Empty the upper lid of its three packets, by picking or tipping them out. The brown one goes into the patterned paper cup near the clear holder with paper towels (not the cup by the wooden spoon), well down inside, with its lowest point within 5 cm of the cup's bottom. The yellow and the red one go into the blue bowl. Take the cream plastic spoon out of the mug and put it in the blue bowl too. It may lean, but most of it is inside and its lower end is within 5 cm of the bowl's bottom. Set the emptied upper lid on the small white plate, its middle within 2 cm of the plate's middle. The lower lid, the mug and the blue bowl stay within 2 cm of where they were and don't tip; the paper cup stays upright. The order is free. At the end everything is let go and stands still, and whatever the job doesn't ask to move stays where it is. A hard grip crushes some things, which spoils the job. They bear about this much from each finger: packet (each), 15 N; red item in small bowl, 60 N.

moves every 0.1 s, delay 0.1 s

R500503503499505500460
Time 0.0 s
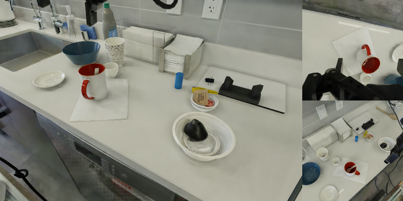C539 R463520331480596518408476530088e380454246

R499506506499510500460
R499511512497519501460
R498515518496527500460
R498521523495536501469
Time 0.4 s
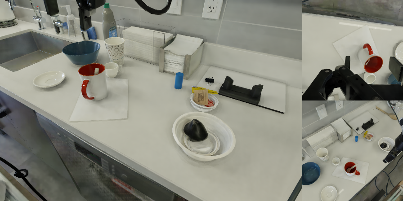C539 R462522332481597518412476540062e379453247

R497525527495542501478
R498528528494546501488
R498529528494547501500
R498528528494548502500
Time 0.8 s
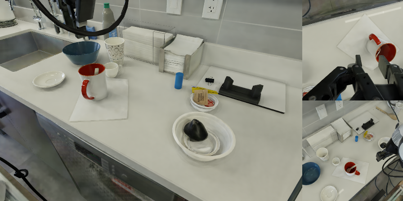C539 R461529340488598518435478573036e376452252

R498528528494549502500
R499528528494549502500
R500528528493549502500
R500528528493549502500
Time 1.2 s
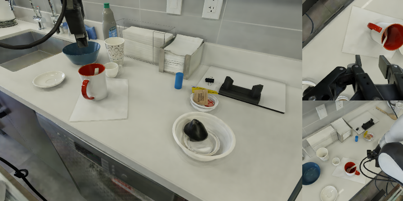C539 R460537348494599516476483596036e373449260

R500528529494549502500
R500528529494548502500
R500529529494548502500
R500528529494548502500
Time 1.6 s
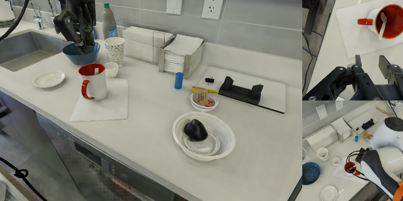C539 R458545356499600510524491597036e374446270

R500527530494548502500
R501523530495544502500
R502520530496540503500
R503515526497532503500
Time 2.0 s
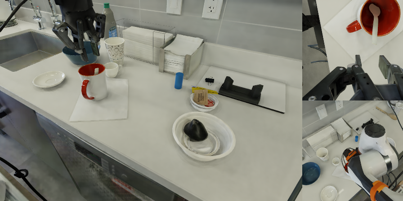C539 R457553363502600503564497577036e377444280

R503511522498525502500
R504506516499516502500
R504502512500510501500
R505499508501506501500
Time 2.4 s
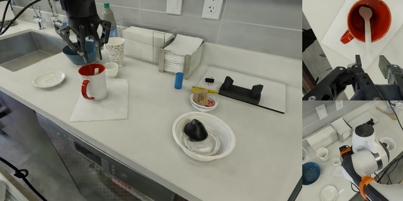C539 R457557367500600499580500560036e382442286

R504498507501504500500
R504498506
R503498506
R503498506
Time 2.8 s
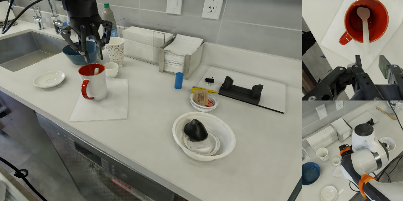C539 R457557368501600500582500558036e383442287

R502499504
R500500503
hold
hold
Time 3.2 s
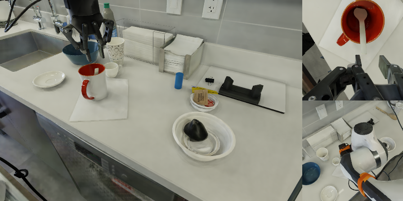C539 R458557369500600500583500556036e383442288

hold
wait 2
R498509499500502500500
R497519498500505500500
R496528498500505500500
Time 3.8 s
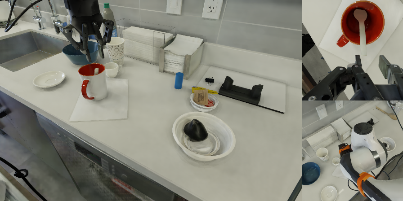C539 R458557370500600500583500556036e384442289

R496534496499505500500
R497534495499503500500
R498532495
R500522495
